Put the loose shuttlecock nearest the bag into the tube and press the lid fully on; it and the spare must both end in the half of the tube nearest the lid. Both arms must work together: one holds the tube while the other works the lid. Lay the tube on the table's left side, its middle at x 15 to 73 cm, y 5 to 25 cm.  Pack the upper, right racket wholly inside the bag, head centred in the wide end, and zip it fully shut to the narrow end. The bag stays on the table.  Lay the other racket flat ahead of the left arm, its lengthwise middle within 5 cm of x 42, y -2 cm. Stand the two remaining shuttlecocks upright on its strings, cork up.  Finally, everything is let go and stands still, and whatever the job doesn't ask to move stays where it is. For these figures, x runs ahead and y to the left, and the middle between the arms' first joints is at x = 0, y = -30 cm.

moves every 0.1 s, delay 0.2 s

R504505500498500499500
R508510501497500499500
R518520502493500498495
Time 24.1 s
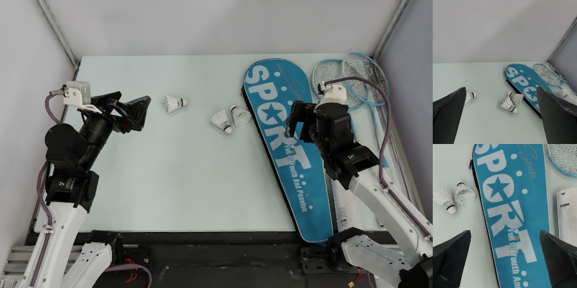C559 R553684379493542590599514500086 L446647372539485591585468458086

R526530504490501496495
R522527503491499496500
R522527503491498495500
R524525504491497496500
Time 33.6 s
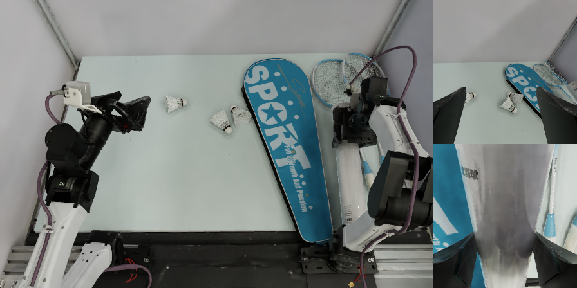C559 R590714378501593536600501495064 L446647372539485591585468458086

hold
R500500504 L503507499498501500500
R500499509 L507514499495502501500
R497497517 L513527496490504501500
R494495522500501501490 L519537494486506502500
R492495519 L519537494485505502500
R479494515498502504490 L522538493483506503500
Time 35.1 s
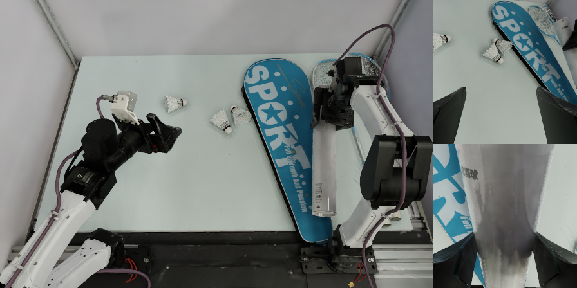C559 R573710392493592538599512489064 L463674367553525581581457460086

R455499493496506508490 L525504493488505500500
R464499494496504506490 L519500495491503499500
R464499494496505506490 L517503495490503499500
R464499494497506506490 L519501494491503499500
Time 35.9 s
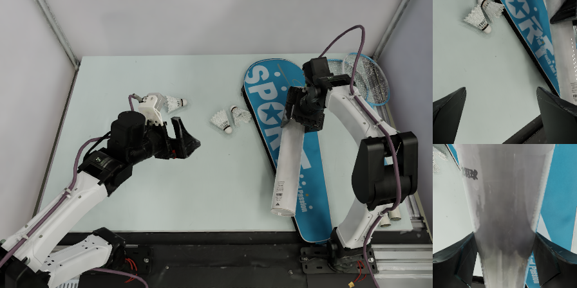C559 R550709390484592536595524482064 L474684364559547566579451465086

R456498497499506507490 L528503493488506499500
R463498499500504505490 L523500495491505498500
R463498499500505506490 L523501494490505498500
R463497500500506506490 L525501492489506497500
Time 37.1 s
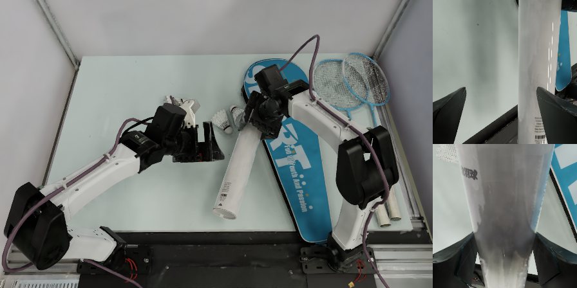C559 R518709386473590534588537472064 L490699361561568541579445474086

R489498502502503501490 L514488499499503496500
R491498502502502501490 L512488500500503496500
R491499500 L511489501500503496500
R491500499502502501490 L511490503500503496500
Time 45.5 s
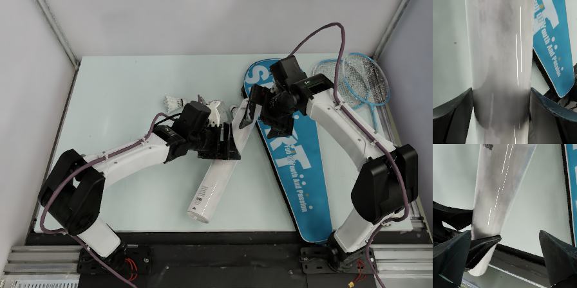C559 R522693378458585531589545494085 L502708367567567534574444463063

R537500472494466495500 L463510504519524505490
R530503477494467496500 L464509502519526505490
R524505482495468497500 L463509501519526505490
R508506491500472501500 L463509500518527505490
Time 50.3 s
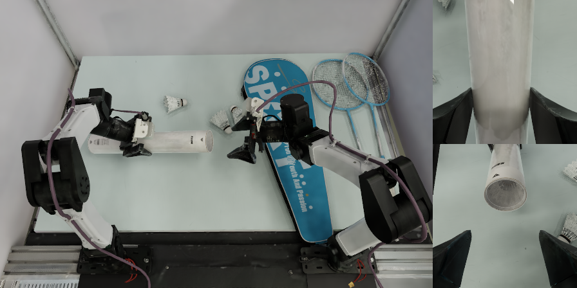C559 R504696368404525513514503599085 L446712378577564507491521403063

R493500503
R484502507
R477501511502499501500
R480496513504500501500
R480490515506500502500
R482486515507501503500
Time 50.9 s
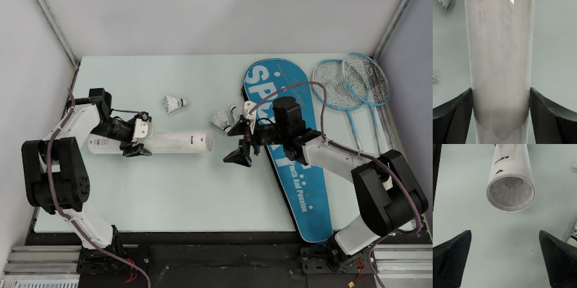C559 R500701367405528510512508599085 L446712378577564507491521403063

R480487515507501504500
R484488513506501503500
R486488512506501503500
R487486512507501504500
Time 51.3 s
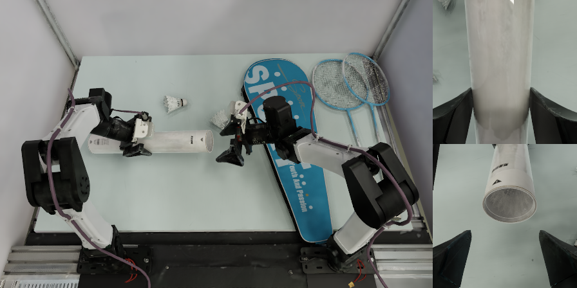C559 R495702368405529509511507599085 L446712378577564507491521403063

R487486512507501504500
R487487511506501504500
R488488509506501503500
R488487508506501504500
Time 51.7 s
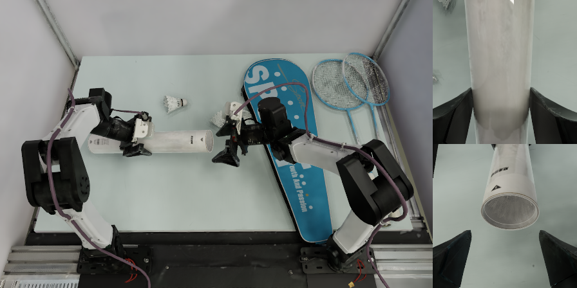C559 R493703369405529509511507599085 L446712378577564507491521403063

R490486508506501504500
R492486509506501504500
R495487509506501503500
R496487509506501503500
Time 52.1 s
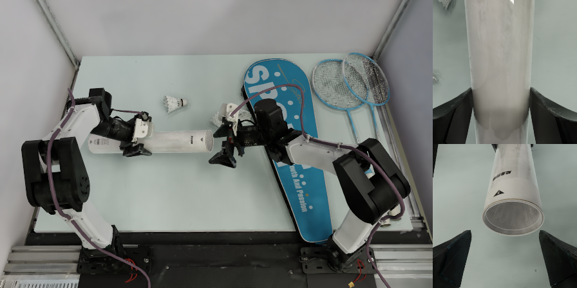C559 R491704368405529509511507599085 L446712378577564507491521403063

R495487509506501503500
R495487508505501503500
R496488507505500503500
R497490506504500502500
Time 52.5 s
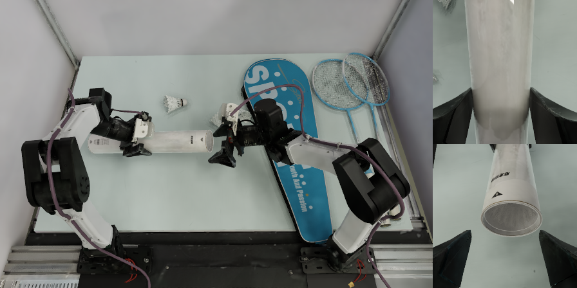C559 R490703369405528510512506599085 L446712378577564507491521403063

R498494504
R500498502
hold
hold
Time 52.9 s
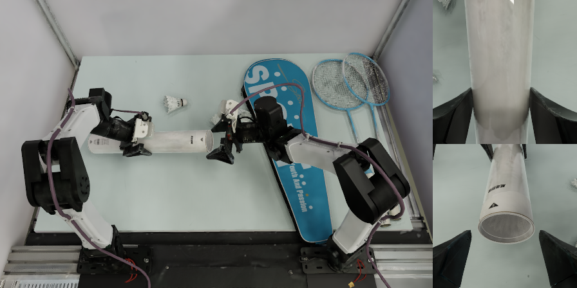C559 R489701371404526511512502599085 L446712378577564507491521403063

hold
hold
R501501500500500500466
R501501500500500500466
R501501500500500500475
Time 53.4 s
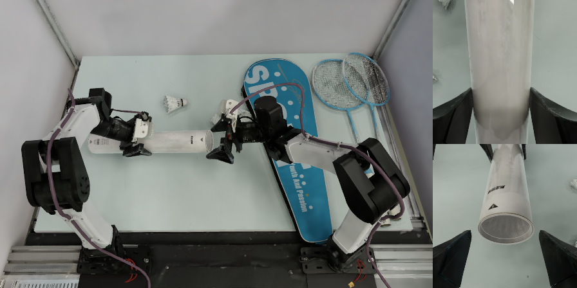C559 R489700371404526511512502599080 L446712378576564507491521403063

R501501499500500500487
R501501499500500500487
R500501499500500500487
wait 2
R503501499
R505501498
R511500496
R516499493
R524503490498501498490
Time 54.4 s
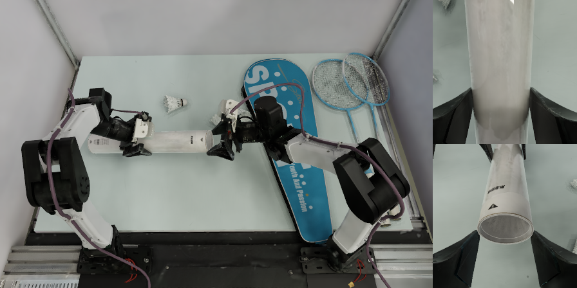C559 R489700371404525511512502599064 L446712378576564507491521403063

R531507489496502495490
R538518486493505490490 L497501500
R544529484488508484490 L494502501
R540533480485510480490
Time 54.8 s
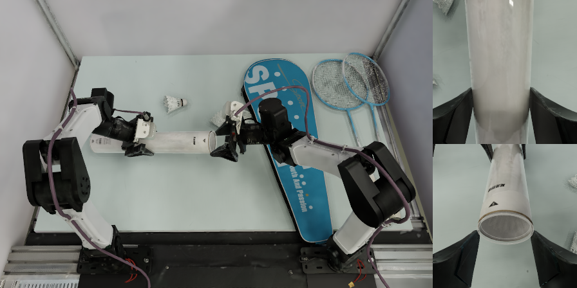C559 R493700370404526513514501599064 L447712377577563506490521403063

R538531479484511478490 L503500499
R538528478484513476490 L504499499
R538525478483513475490 L503499499
R538522478483514475490 L502499499
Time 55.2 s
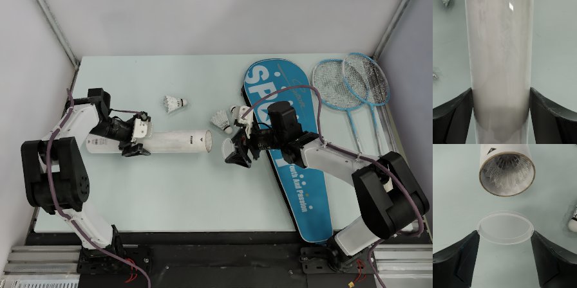C559 R503707367411542518524509597064 L445713378576565508492521403063

R537518480484514475490
R535514480485514475490
R533511480485514475490
R533510479484515475490
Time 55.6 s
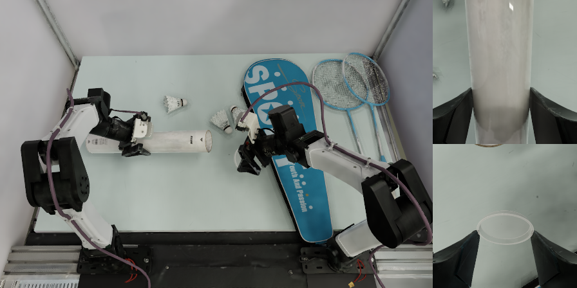C559 R513714363426563522539515591064 L445713378576565508492521403063

R534510479484515475490
R533512478483516475490
R532515477482516475490
R528518478481516474490
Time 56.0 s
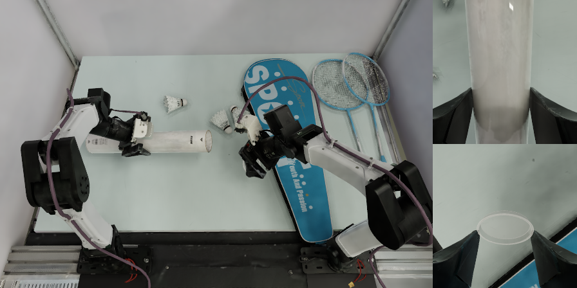C559 R520716360444580522552514584064 L445713378576565508492521403063

R524518478481517474490
R519517479482517474490
R515516478483517474490
R514516478484517475490
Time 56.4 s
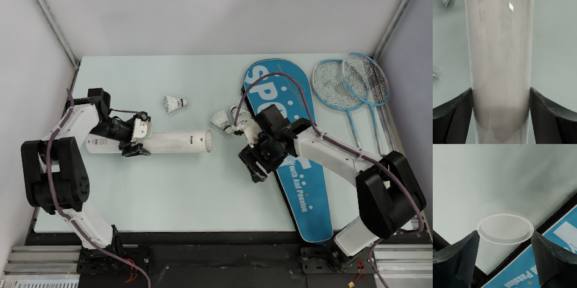C559 R525721357465592515565512575064 L445713378576565508492521403063

R513515479484517475490
R510515484487514479490
R506514489489512482490
R504514492493509487490
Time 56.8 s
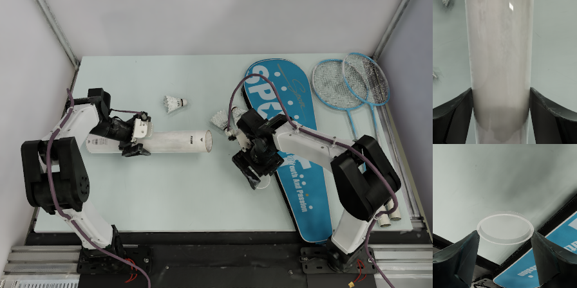C559 R525727354486599505576507564064 L445713378576565508492521403063

R503512495495506490490
R503508495497504493490
R502506497498503495490
R502505497499502496490
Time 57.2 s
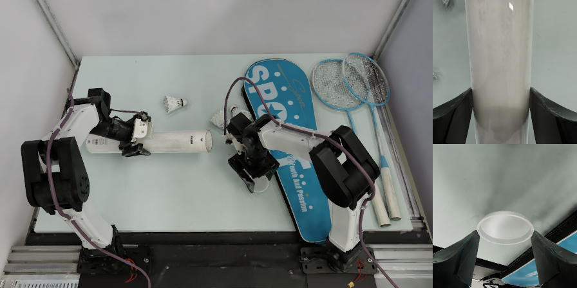C559 R524733354496600500581503559064 L445713378576565508492521403063

R502506497499502497490
R502506497499501497490
R505505494499501496490
R508505490498501496490
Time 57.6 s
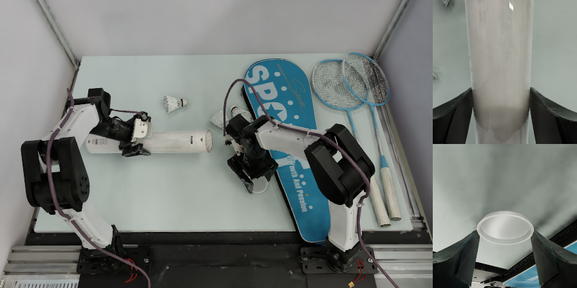C559 R524735354497600500581503558064 L445713378576565508492521403063

R508506489498501496490
R509506490498501496490
R508506490498501496490
R508506489498501496490
R508506489498501496490
R508506490498501496490
R508506489498501496490
R508506490498501496490
R508506490498501496490
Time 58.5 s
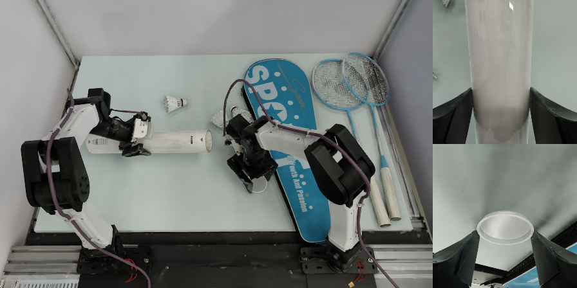C559 R524736354496600500581503558064 L445712378576564508492521403063

R508506489497501496490
R508506490497501496490
R508506490497501496490
R508506489497501496490
R508506490497501496490
R508506490497501496517
R508506490497501496517
R508505490497501496515
R510505492497501495500
R510505492497501496500
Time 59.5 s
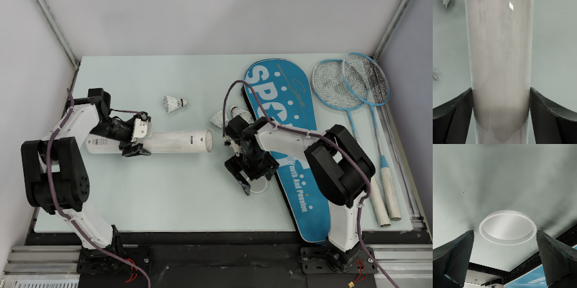C559 R523736354496600501581503558079 L446712378576564508492521403063

R510505492497501496500
R510505492497502496500
R512499490497502496500
R514493488497501496500
R513481494497501497500
R510470500498502498500
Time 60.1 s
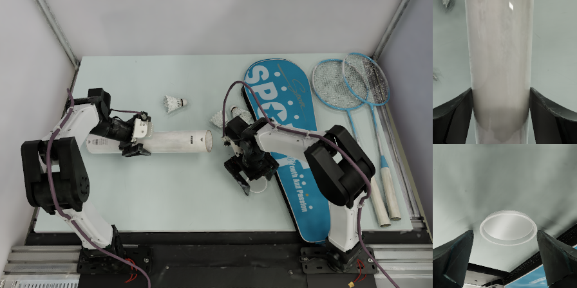C559 R523736354497600501582502558079 L446712378576564508492521403063

R502464515501502501500
R493460530504502504500
R490461539506502505500
R491467540505501504500
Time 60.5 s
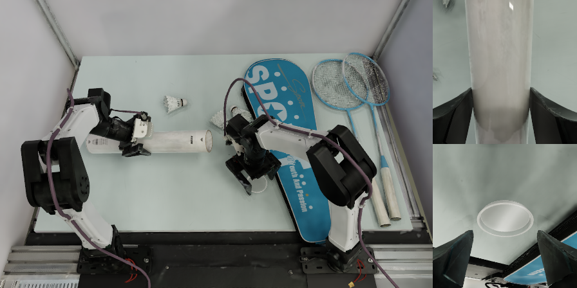C559 R524732355497600501582502557080 L446712378576564508492521403063

R493476538503501502500
R495481536503500502500
R499485525
R500483528503500502500
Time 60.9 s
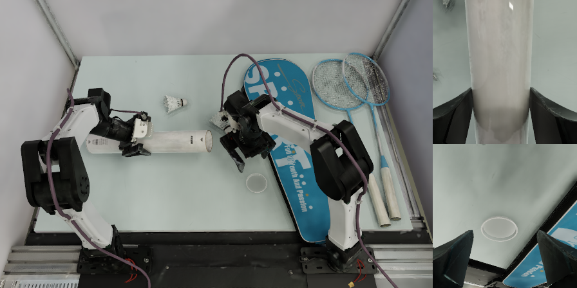C559 R518724369490599510584503554080 L446712378576564508492521403063

R499482532503500502500
R497482541505500503500
R499485532503500502500
R501487531504500502500
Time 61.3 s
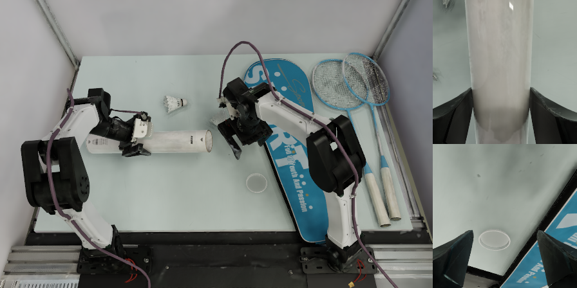C559 R516721379487598515585503553080 L446712378576564508492521403063

R501488533504500502500
R500487541506500503500
R502488535505500503500
R504490531504500502500
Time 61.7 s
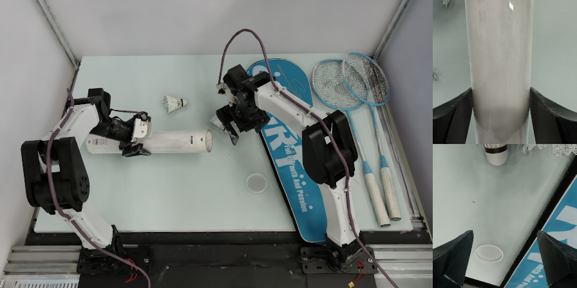C559 R514719390485597521586502552080 L446712378576564508492521403063

R504490527504499502500
R502490527505499502500
R504491523504499502500
R504491520504499502500
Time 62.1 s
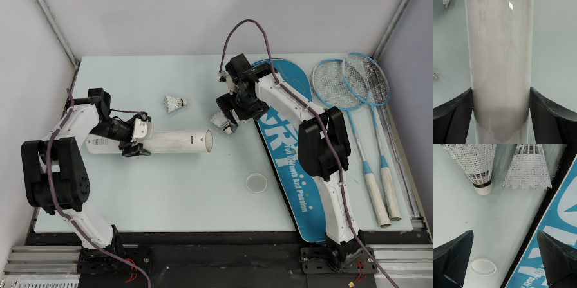C559 R514718400483595526586502550080 L446712378576564508492521403063

R502490519504499502500
R501490517504499502500
R502491516504499502500
R503492515504499502500
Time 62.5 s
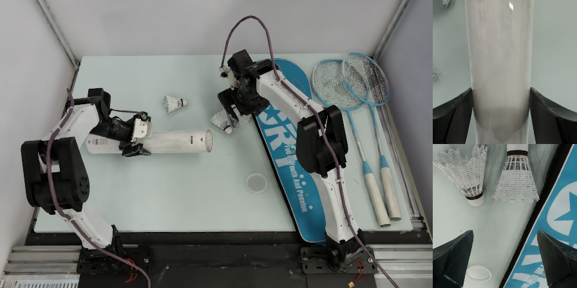C559 R515719405482594529587501550080 L446712378576564508492521403063

R505491516505499503500
R504491517505499503500
R503491514505499503500
R501491510503499502500
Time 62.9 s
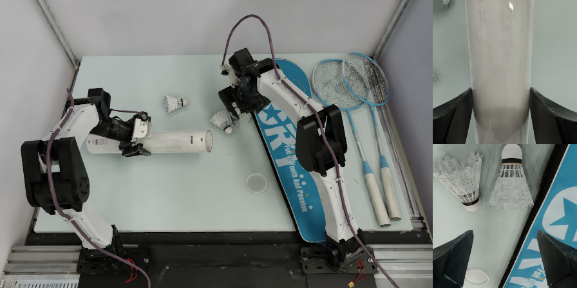C559 R516719407482594530587501550080 L446712378576564508492521403063

R500492507503499502500
R500492506
R500492505
R500492505
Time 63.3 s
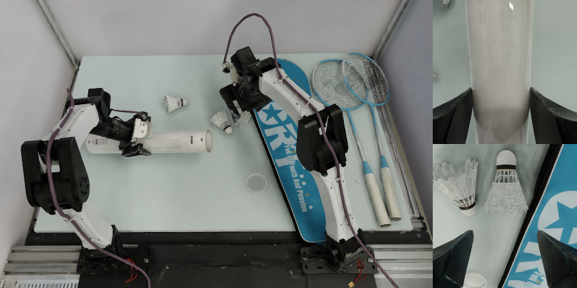C559 R516719409481593532587500549080 L446712378576564508492521403063

R500493504
R500493504
R500493503
R499494503
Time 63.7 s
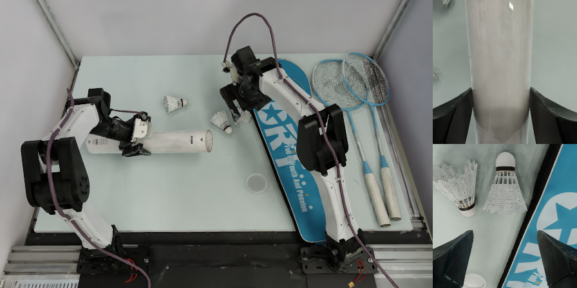C559 R516718410481593533587500550080 L446712378576564508492521403063

R499495501
R499497500
R499498499
hold
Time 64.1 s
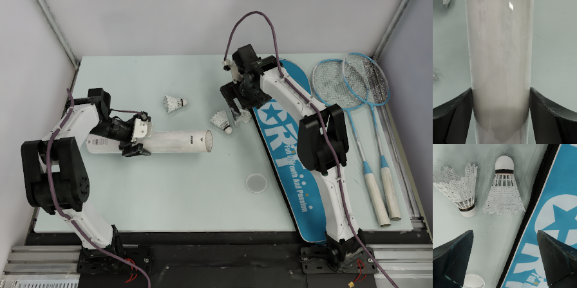C559 R516717411480592533587501550080 L446712378576564508492521403063

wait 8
R500502502
R498505504
R496514507
R494522511
R494530511
R495536510
R497535506
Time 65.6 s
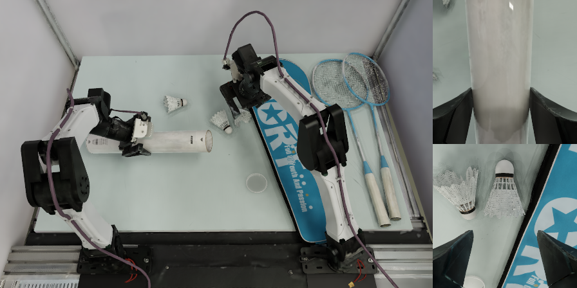C559 R515718412479591535587501550080 L446712378576564508492521403063

R498534503497500499500
R500533501496500498500
R500534499496500498500
R501535498495500498500
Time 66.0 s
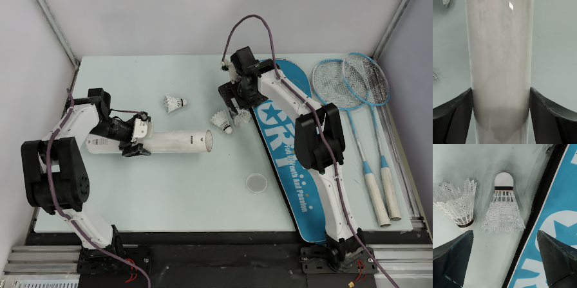C559 R514721415478590537587501550080 L446712378576564508492521403063

R502533496496500498500
R502532496496500498500
R502530495496500498500
R502525495496500498500
